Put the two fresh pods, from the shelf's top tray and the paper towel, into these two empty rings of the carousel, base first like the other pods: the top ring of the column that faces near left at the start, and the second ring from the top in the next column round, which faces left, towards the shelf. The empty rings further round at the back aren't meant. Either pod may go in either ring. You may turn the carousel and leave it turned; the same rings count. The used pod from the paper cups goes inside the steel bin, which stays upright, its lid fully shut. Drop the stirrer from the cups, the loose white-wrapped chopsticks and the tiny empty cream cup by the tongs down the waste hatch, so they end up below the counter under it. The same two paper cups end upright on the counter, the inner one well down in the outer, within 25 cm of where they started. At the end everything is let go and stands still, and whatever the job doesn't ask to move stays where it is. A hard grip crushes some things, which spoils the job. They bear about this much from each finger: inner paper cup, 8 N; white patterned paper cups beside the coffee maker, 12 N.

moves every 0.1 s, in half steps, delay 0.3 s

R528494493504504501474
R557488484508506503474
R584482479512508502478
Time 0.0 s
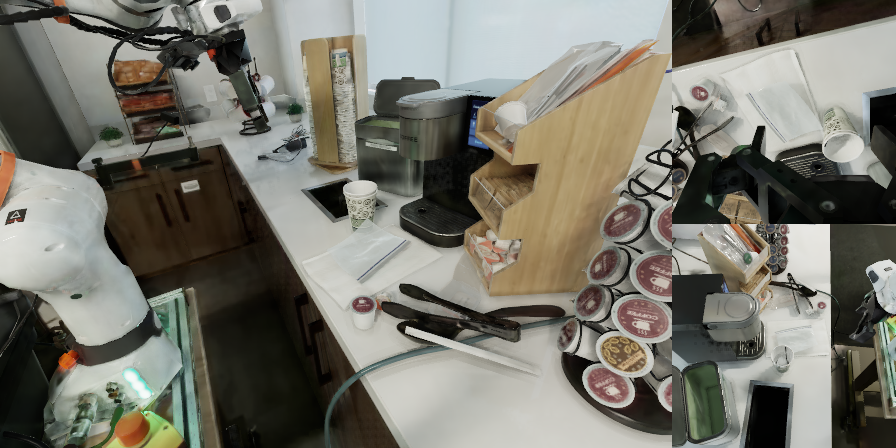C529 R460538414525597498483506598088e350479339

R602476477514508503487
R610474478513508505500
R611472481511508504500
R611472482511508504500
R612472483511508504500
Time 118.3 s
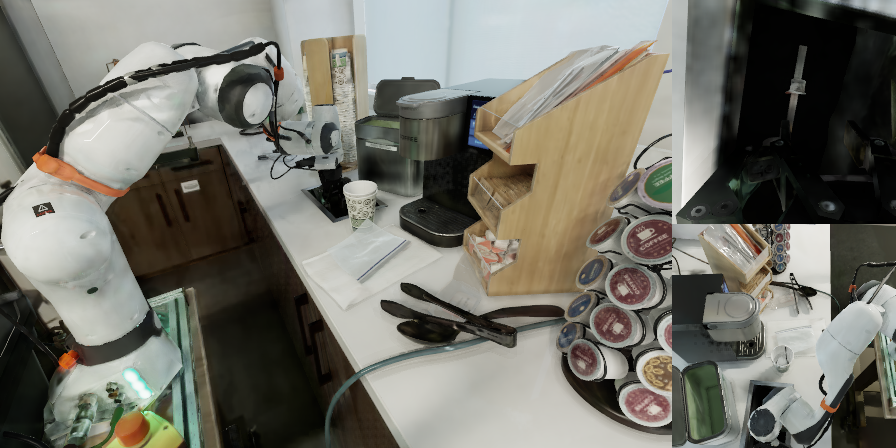C529 R484631508500600500581501558050e443513408

hold
hold
hold
hold
R499452502
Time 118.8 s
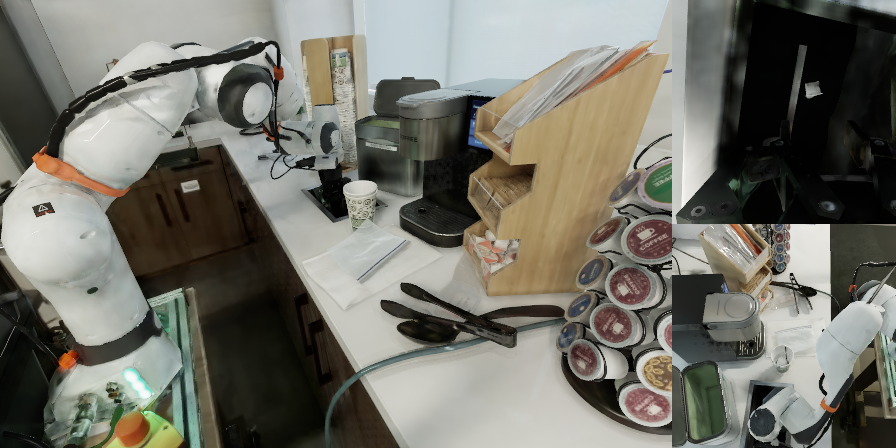C529 R484631507500600500581501558050e443513408

R500404500
R498360499
R495332496
R493326491
R492334487
R503364461496500499510
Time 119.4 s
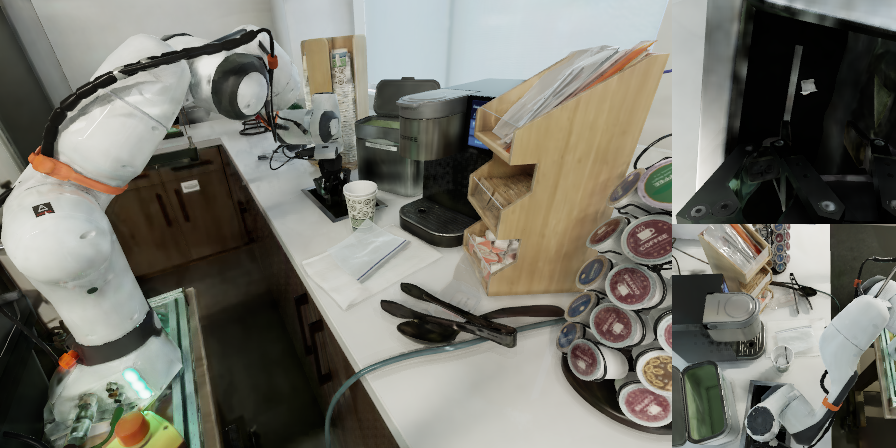C529 R485620508500600500581500558050e441508406

R514390437494502498510
R522428415492502497507
R525456403492504497500
R524474398491504497500
R516486421492502497500
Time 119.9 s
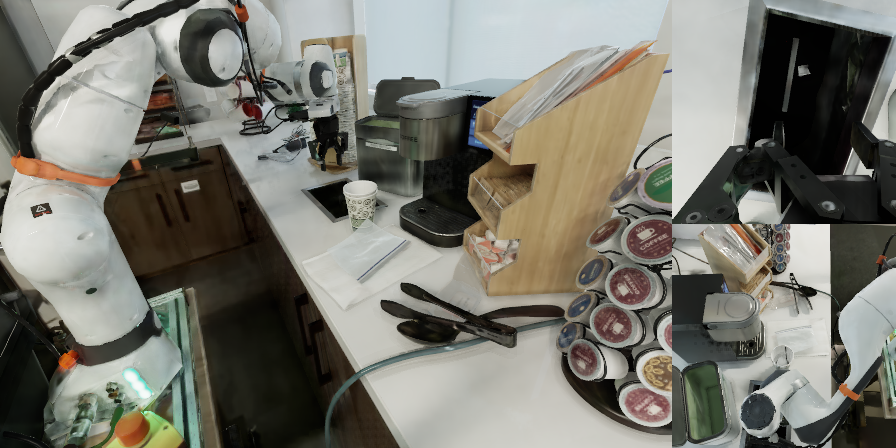C529 R486591504501600499582500558060e435495399

R514486420493502495500
R517482419493502495500
R521478412493502495500
R519480428496502494500
R521476425496502494500
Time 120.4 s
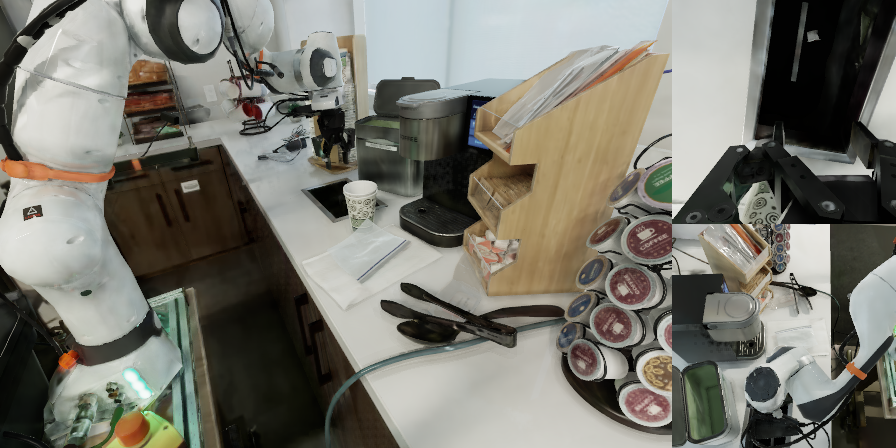C529 R491586488503600494583501556060e432487391

R520476422496502494500
R522474415496502494500
R518478432496502494500
R521476431496502494500
R521474429496502494500
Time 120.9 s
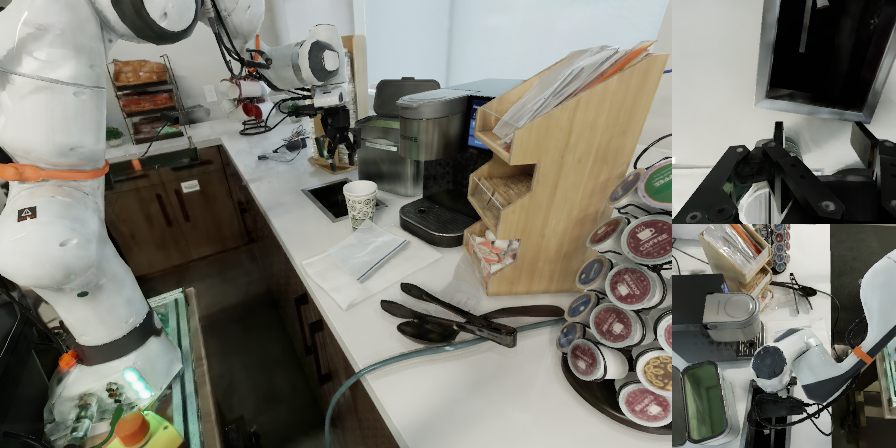C529 R495583475505599490584502555060e429481385

R523472423496502494500
R519476435496502494500
R517476440496502494500
R511478451
R511480457
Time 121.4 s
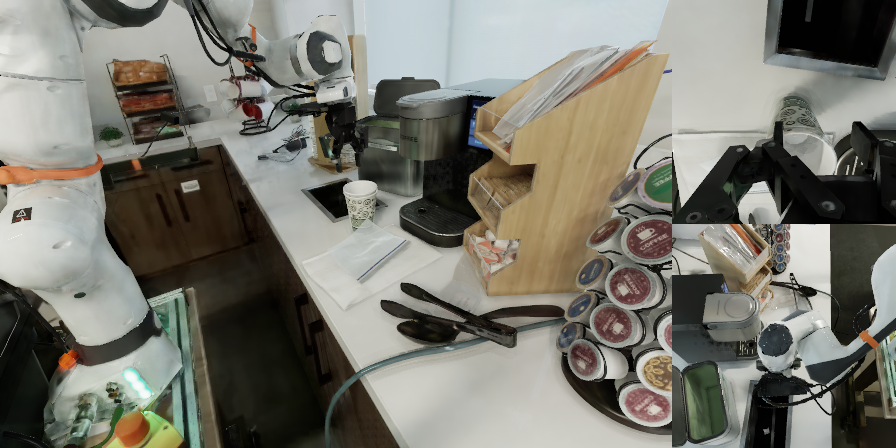C529 R500578459507599486585501552060e424476378

R511480464497500497500
R509482469
R508486477
R507488481
R506490483497498497500
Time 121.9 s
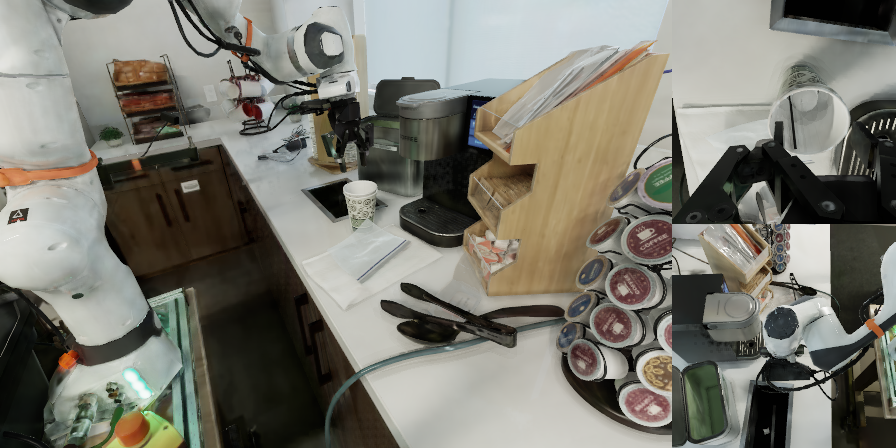C529 R502575450509598484586501551060e420474374

R505490485
R507490486
R507490488
R507492492
R506492496
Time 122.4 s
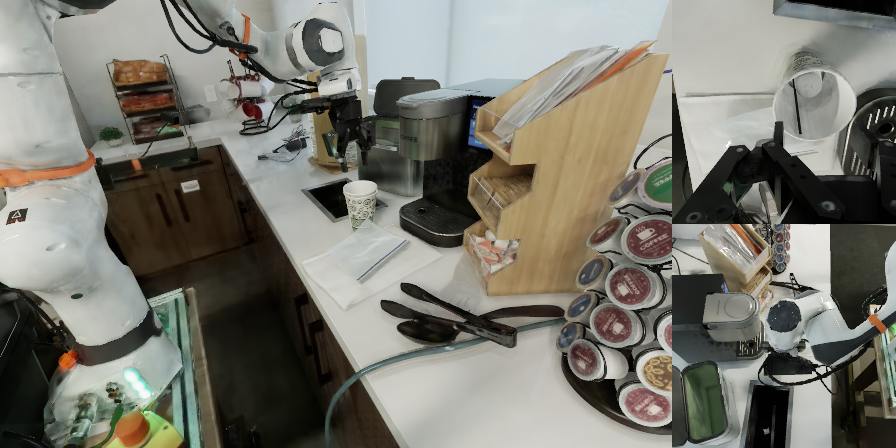C529 R503573446509598483586500551060e418473373

R506494500
R506496502
R505496504
R505496504
R506496502
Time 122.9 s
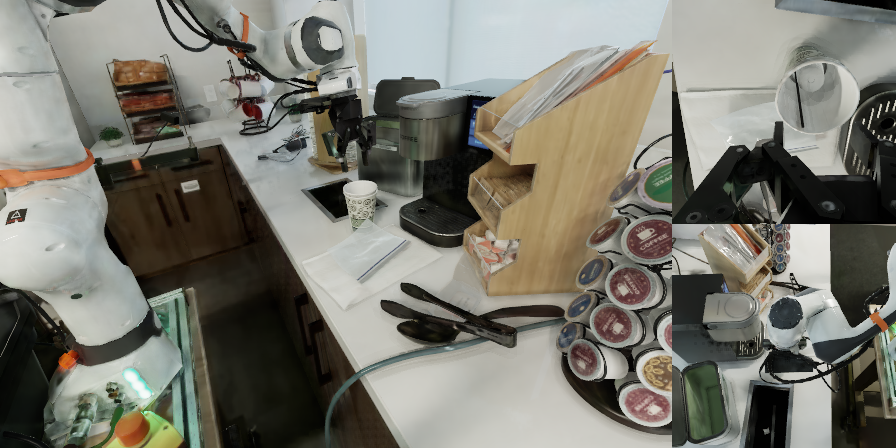C529 R503573444510598483586500551060e417472372

R506496502
R505496504
R506496502
R506498502
R506498502
R506498502
R506500502
R504500501
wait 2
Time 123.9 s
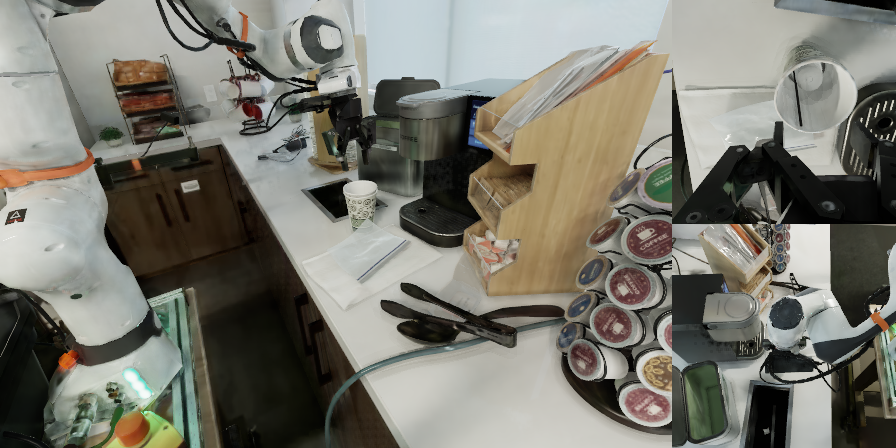C529 R504572444511598483585500552060e417472372

hold
R501504503
R501504503
R501504503
hold
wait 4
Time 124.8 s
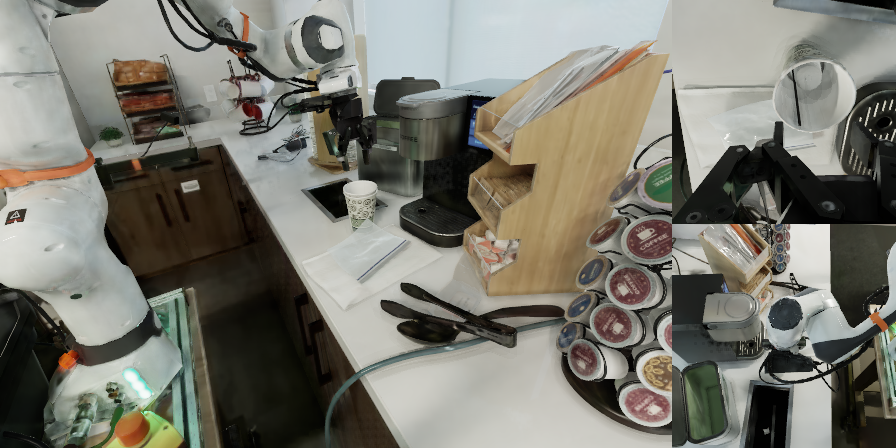C529 R504572444511598482585500552060e417472372

hold
R499508497500508506460
R498518493502514511460
R498526493502518518460
R498534495505520521465
R494536498508522524474
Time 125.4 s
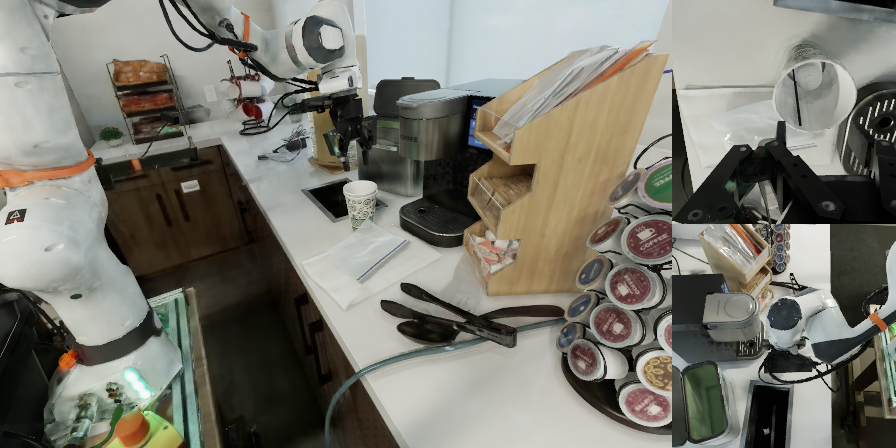C529 R504573444510598482586501551052e418473372

R493536502508522524484
R493534502508522524494
R493534502509520522500
R494540504508516518500
R494544504508514513500
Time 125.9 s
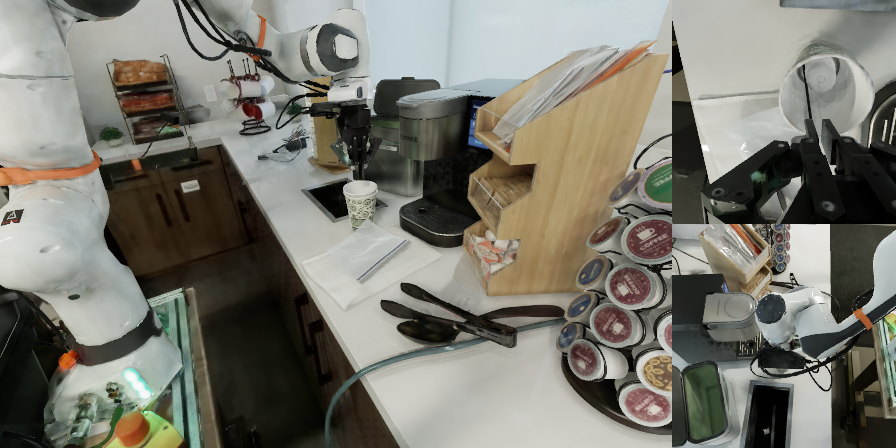C529 R504578441498598481590510541012e423475374

R492548505507510511500
R493544508506508506500
R497540509507506505500
R498528512508504501500
R500524511508504501500
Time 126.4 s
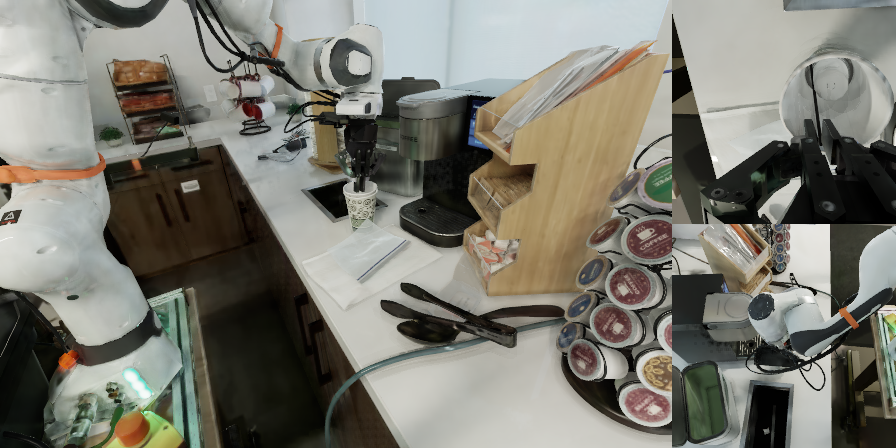C529 R503586440488598482592518535012e428478375

R501522509509504499500
R499524508509504499500
R500526506509504499500
R496528505507504498500
R496526505507504498500
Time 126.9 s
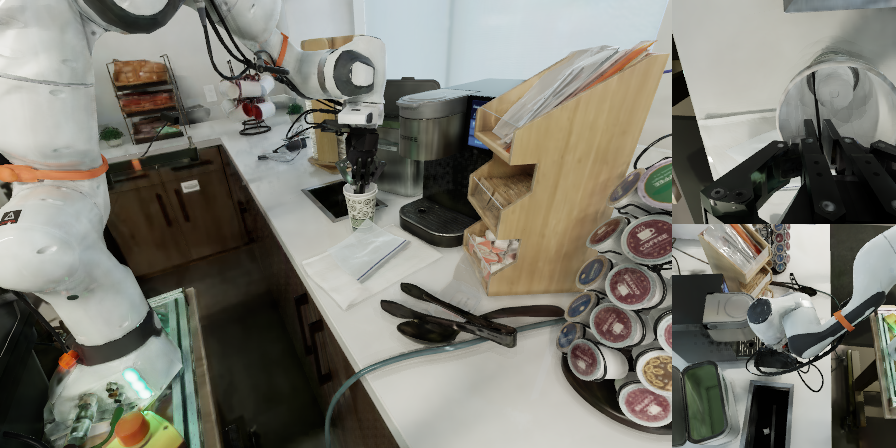C529 R503590440486597482592519535012e431479376

R497520503507504498500
R497514503507504498500
R497508503507504498500
R497506503507504498500
R497506503507502498500
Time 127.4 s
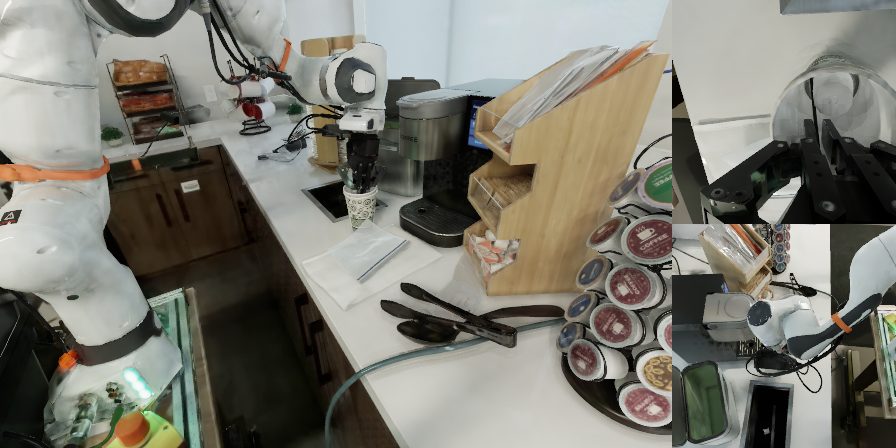C529 R503594440486597483592520534012e432480376

R497506503507502498500
R495506502505502498500
R491502501
R492498499
R492494499
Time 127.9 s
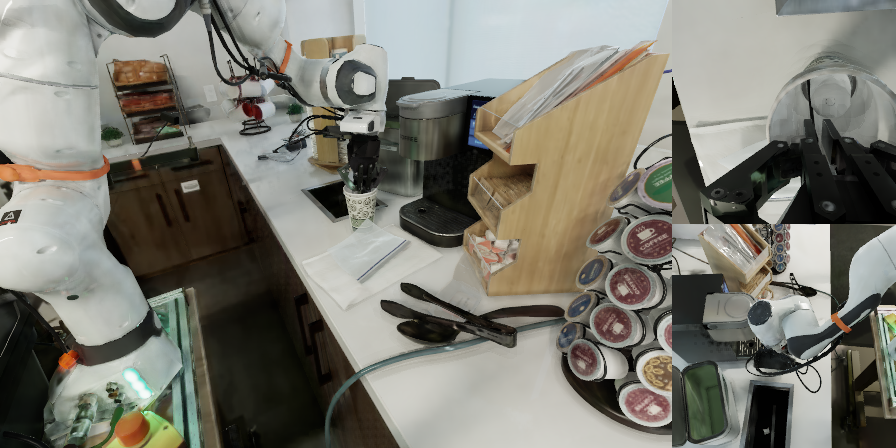C529 R504595441486598484592518534012e432480376

R496492499
R498494499
hold
hold
hold
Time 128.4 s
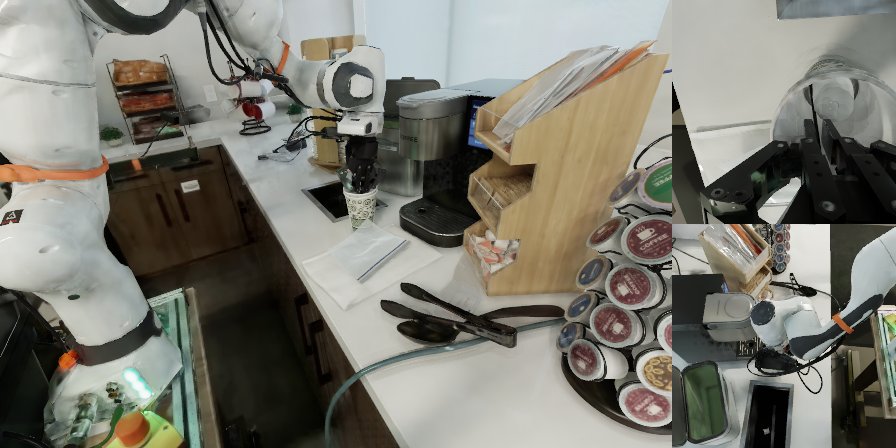C529 R503595441487598486593517534012e431479376

hold
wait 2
R502502501501500503488
R502502501501500503488
R502502501501500503491
hold
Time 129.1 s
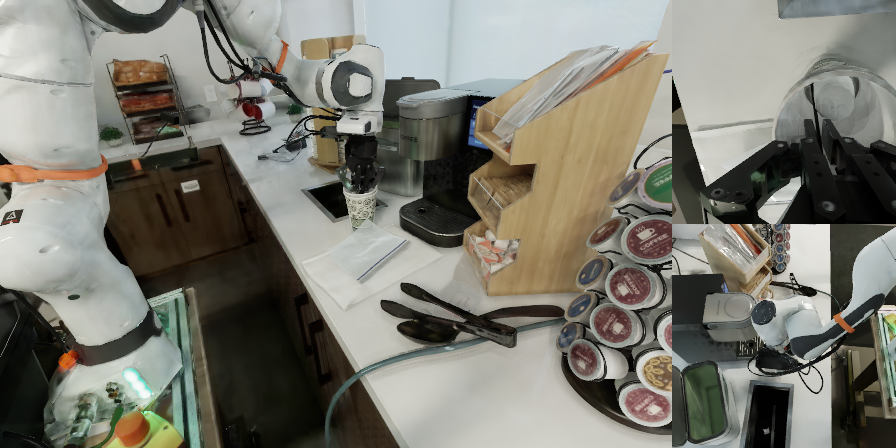C529 R503594441487598485593517534012e430479376

hold
hold
hold
hold
hold
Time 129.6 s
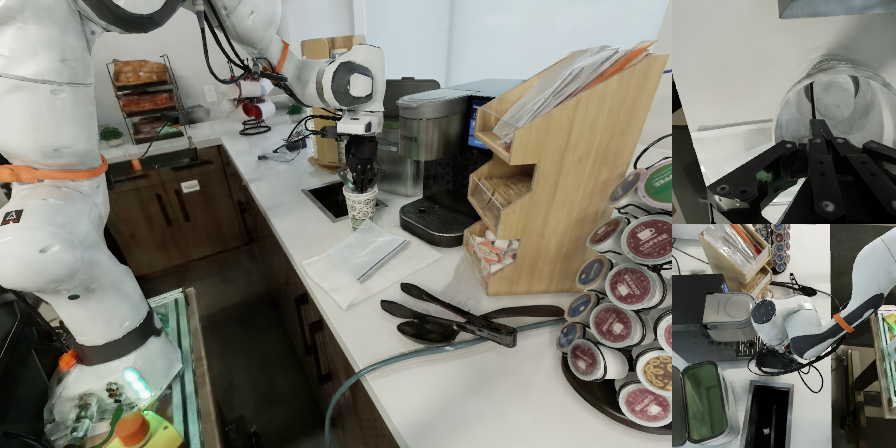C529 R503595440486598486593518534002e430479376

hold
R503498503
R503498503
hold
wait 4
R496498499
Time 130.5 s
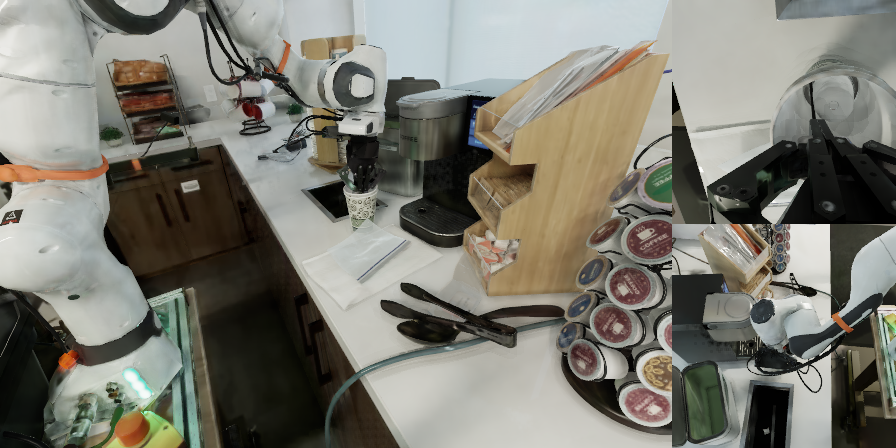C529 R503595441486598486593518534002e431479376

R496498499
R497498497
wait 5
R501460498
R501422496
R502386494
R502364494
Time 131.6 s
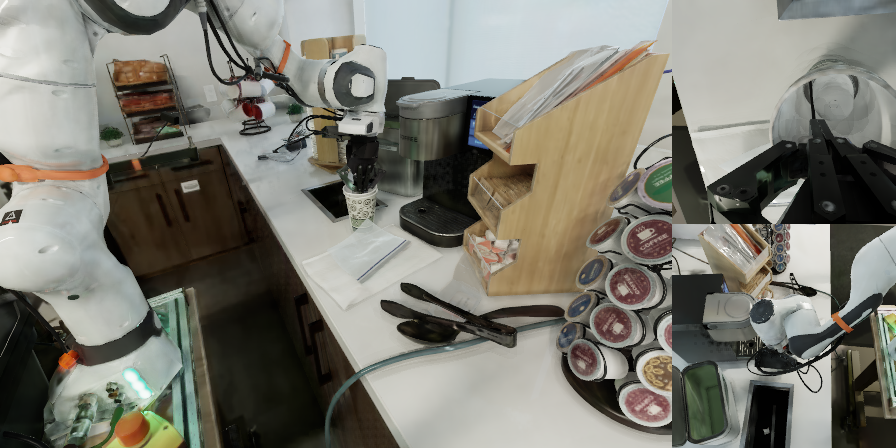C529 R503594441486598486592518534002e431479376

R500360494
R498364495501498496498
R492400510501486496498
R489434526503476497498
R482474544503464497498
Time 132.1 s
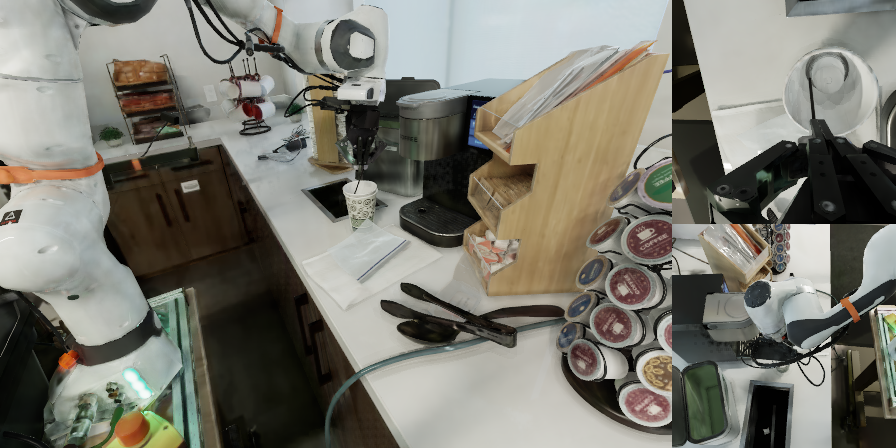C529 R504575440486598485592518534002e426476374

R480500555503454497498
R478512560504448495498
R485518565503446492498
R493520568504444489498
R496522569505444487498
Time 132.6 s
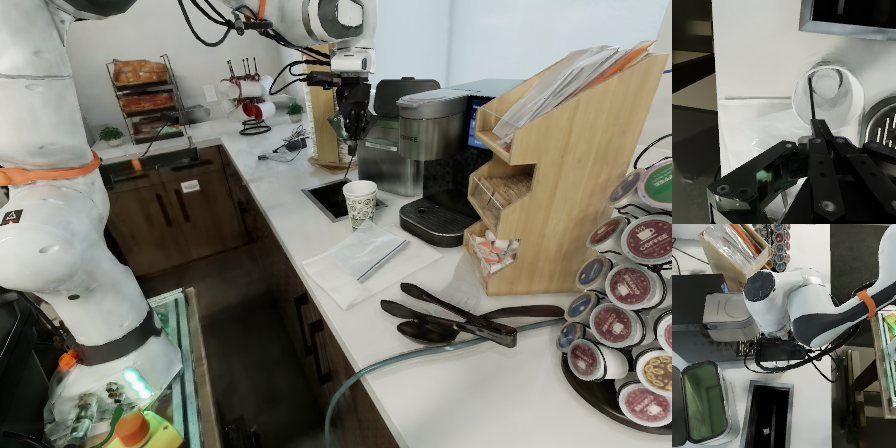C529 R500563446489598486585517551002e422474373

R498522570505444487498
R498522570505444487498
R498522570505444487498
R499522572507442488498
R499522572507442488498
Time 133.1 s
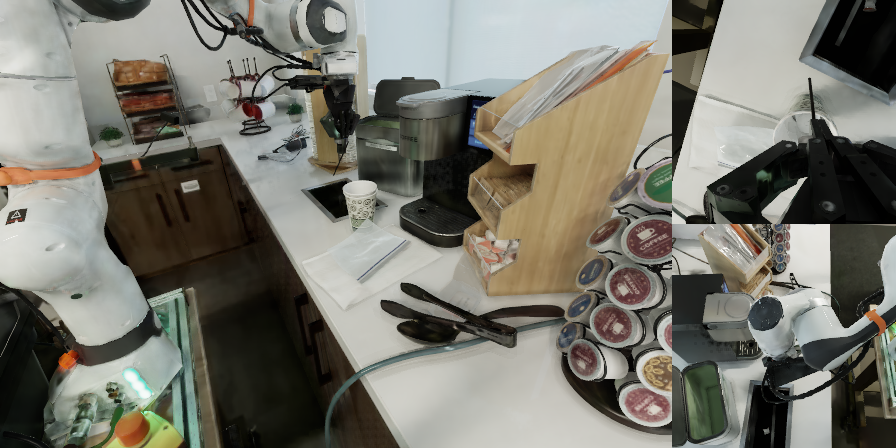C529 R494565458495599487563513577002e422475376

R499522574507442488498
R498524570507442488498
R498526570507442488498
R500532564507444488498
R502536560507444488498
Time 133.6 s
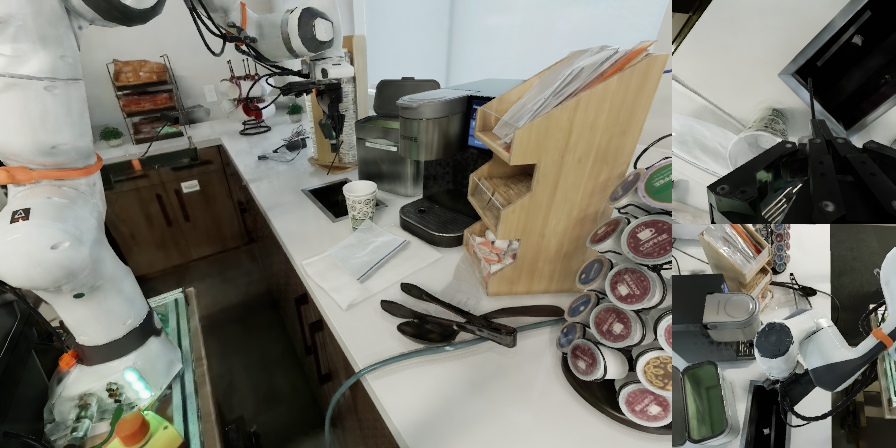C529 R490568470502600491533508594002e423476379

R501544556507442488498
R501548549507442488498
R500556542507442488498
R499558538507442488498
R499564532507442486498
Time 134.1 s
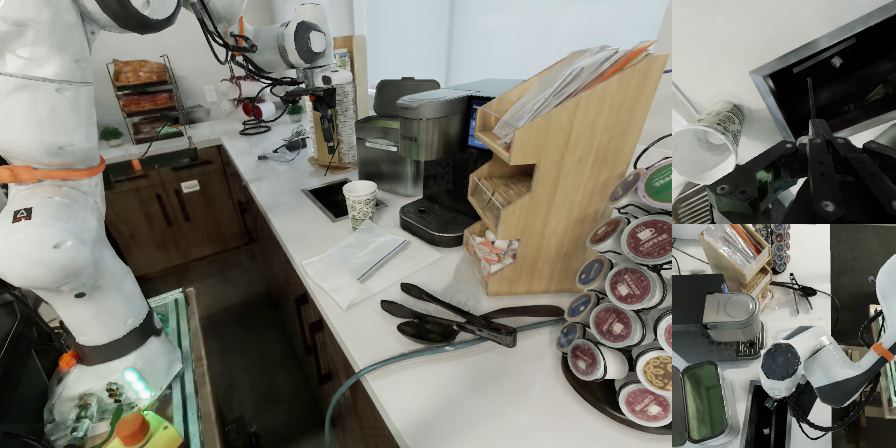C529 R488573481506600496499504600002e425478382

R499566527507442486498
R499572521509442488498
R499574515509442488498
R500578511509440488498
R501578509509440488498
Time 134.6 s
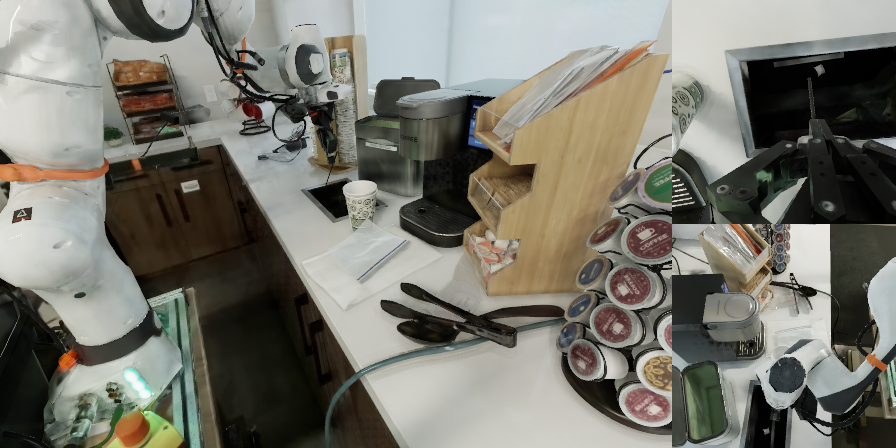C529 R486582487510599503465500594002e427480384

R498580510509440488498
R498578512509442488498
R497556509508458490498
R497552509508460490498
R496546511508462490498
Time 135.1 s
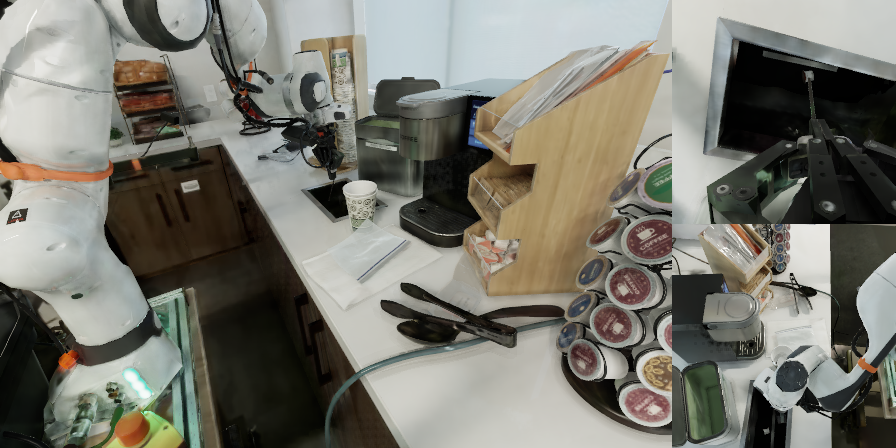C529 R486596489510599510435499576002e432483384

R496544511508462490498
R495536509507472492498
R495532507506474494498
R495528507506476494498
R495526507507478492498
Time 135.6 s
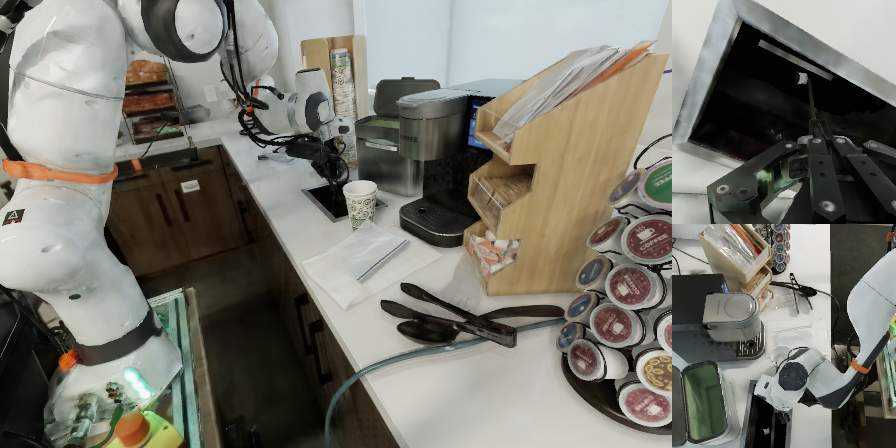C529 R486604490509598515419498559002e436486385

R495526507505478491498
R493526508505480491498
R493526508506480494498
R493524508506482494498
R495518507506486494498
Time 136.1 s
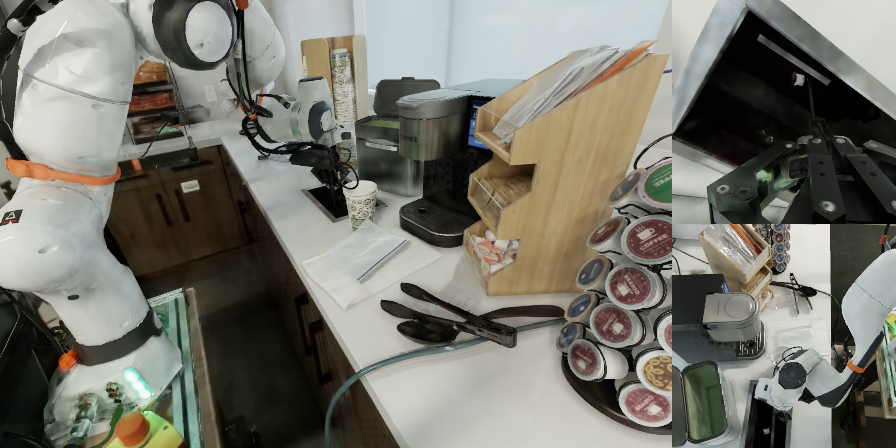C529 R486608490508598517414498550002e438488385

R496512505506490494498
R494508504505492493498
R494504504505494493498
R494504504505494493498
R494504504504494495498
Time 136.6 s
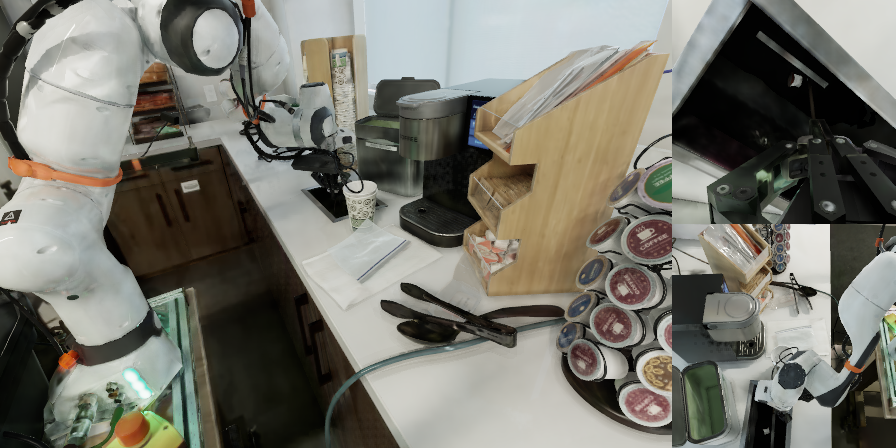C529 R486611491507598518410498544002e440490385

R493504502504496495498
R496504501
hold
hold
R503496497
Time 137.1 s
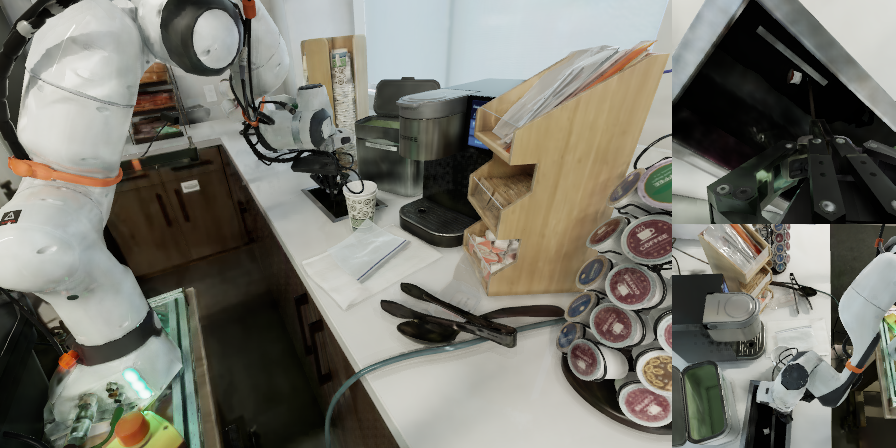C529 R485612492509598520409500541002e440490385

R503496497
R503496499
R501496498
R501496498
hold
hold
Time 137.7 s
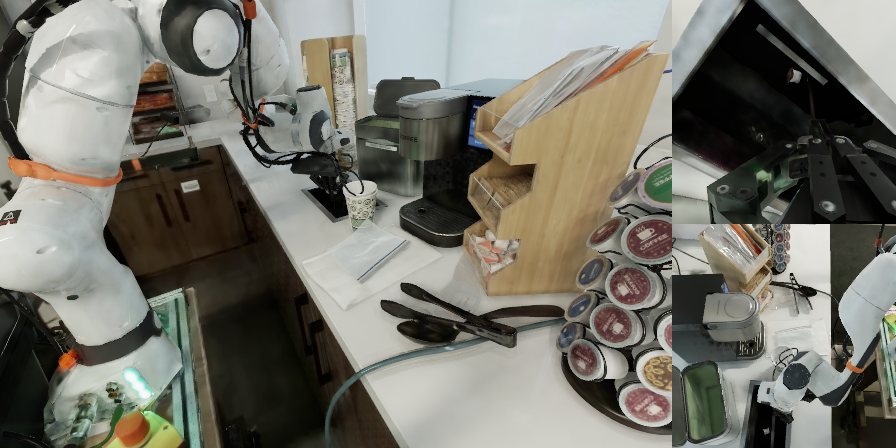C529 R485613491509597521409500541002e440490385

hold
hold
hold
hold
hold
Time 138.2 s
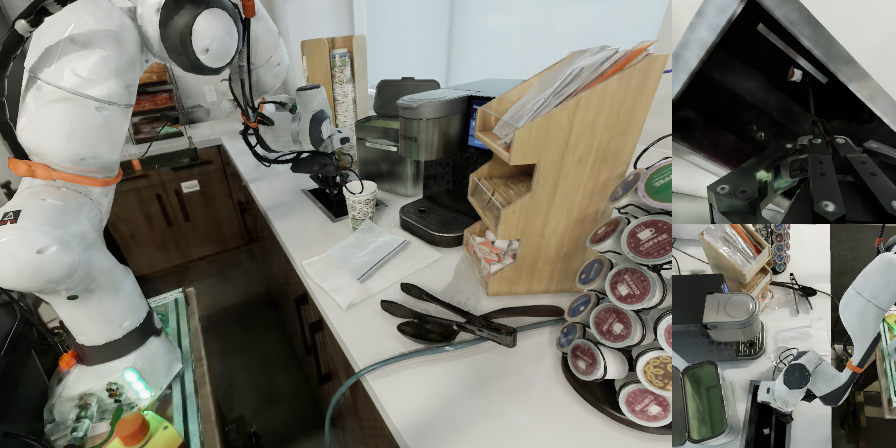C529 R485612491509597521409500541002e440490385

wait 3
R500500500500500500540
R500500500500500500540
R499500502500500500540
R499500502499500502540
R499500502499500502540
R500500500499500502540
R500500500499500502540
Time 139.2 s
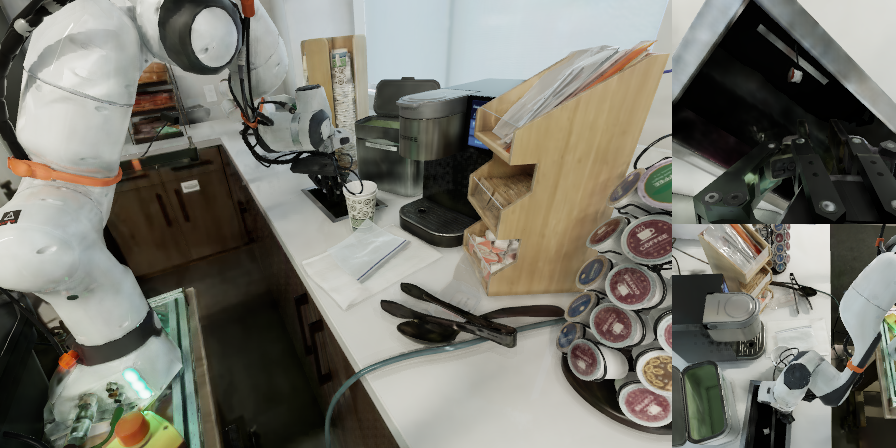C529 R485612491509597521409500541028e440489385

R500500500499500502537
R500500500499500502529
R500500500499500502520
R500500500499500502511
hold
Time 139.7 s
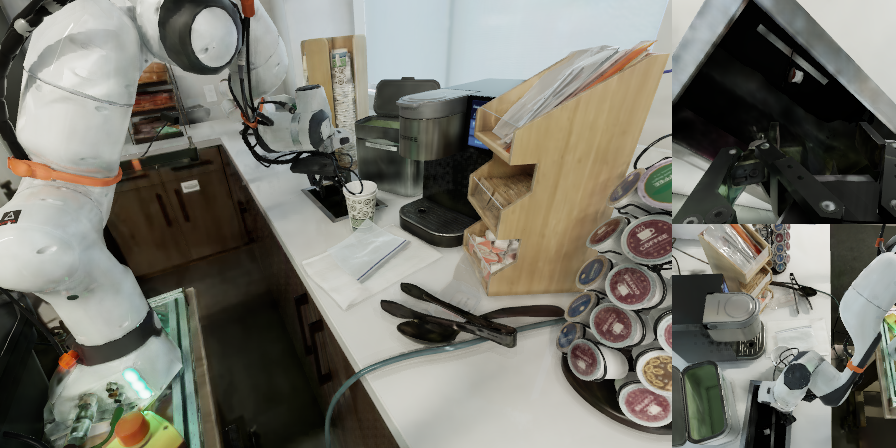C529 R485612491509597521409500541072e440489385

hold
hold
hold
hold
hold
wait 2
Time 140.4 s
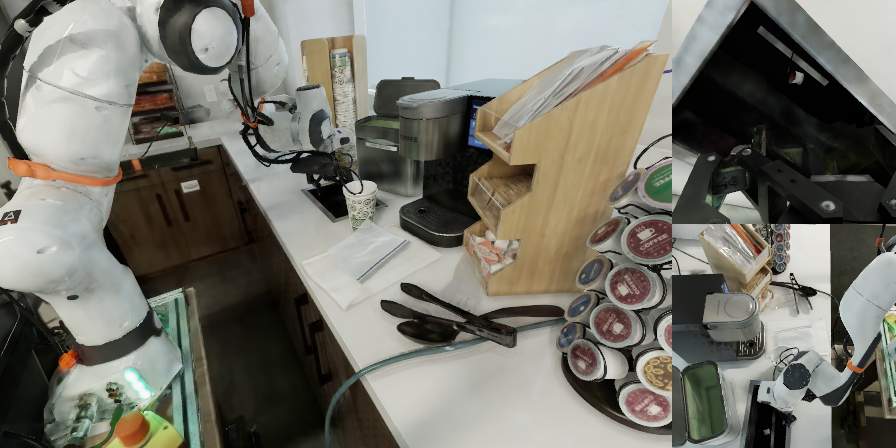C529 R485612491509597520409500541088e440489385

R481462493503494499500
R464422483507490498500
R454400451510486495500
R451396417509486493500
R462420386506486489500
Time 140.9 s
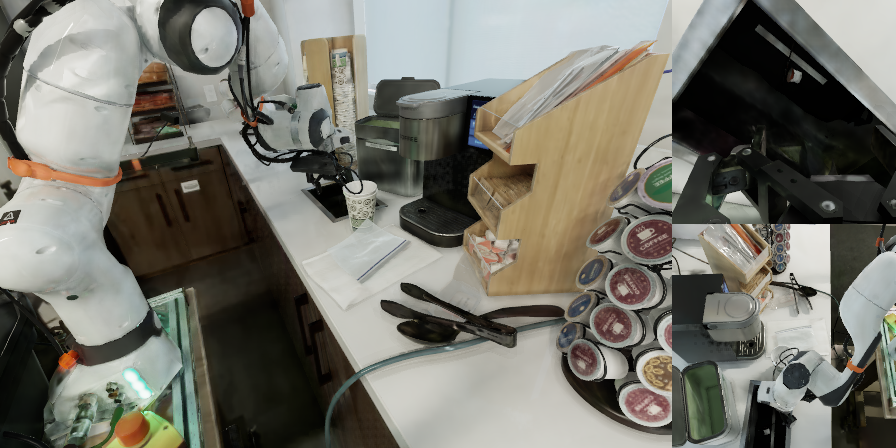C529 R484610492508597522409499541088e439488384

R473448373506488489500
R480470372507490488500
R486480374507492488500
R490482375507492486500
R494480376505492485500
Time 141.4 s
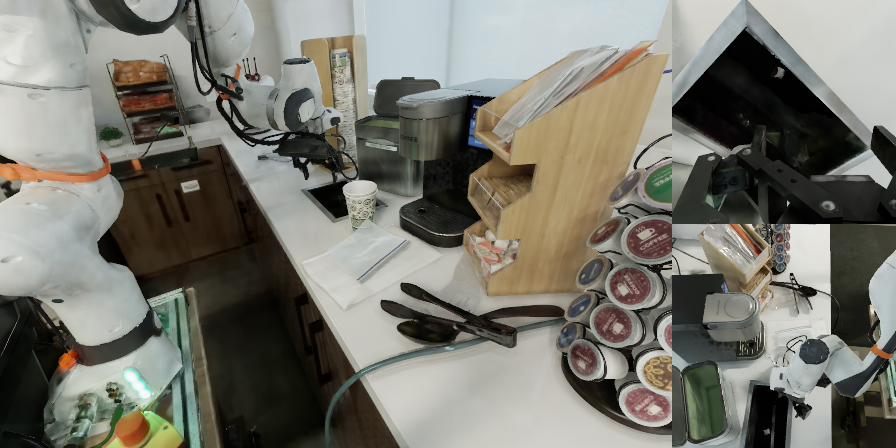C529 R478595484505596528406495533088e429477374

R503484403502496482500
R506482402499496478500
R503480399500494481500
R501478390501494485500
R507476381505494485500
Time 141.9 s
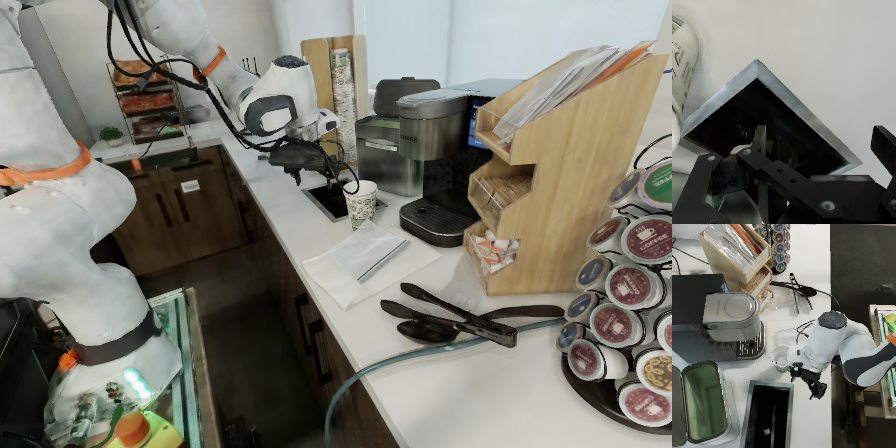C529 R474591466502594535404492527088e408469369

R512474379510494484500
R511480404509494486500
R519488413515496488500
R526496422521496489500
R540508430529496489500
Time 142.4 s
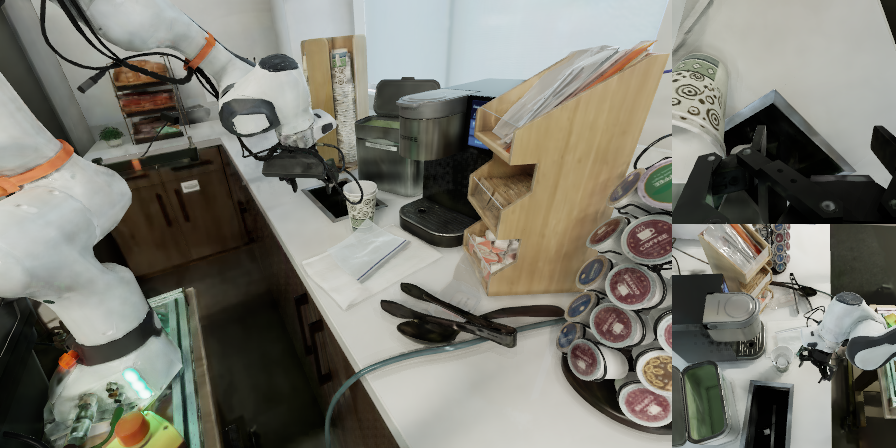C529 R474588449505591541402496521088e389468368

R554516434534496489500
R567528450538498488500
R577538464542500490500
R579546475541500492500
R578548485536500494500
